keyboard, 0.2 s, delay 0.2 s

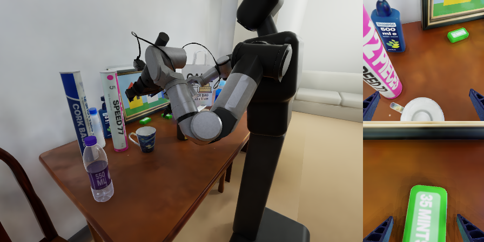R -109 451 1149, -59 70 41, 57 0 82, 73. L -183 205 732, -49 60 64, 78 -4 63, 103. Camera 476, 0 40 92, 100 0 0

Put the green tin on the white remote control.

R> s1
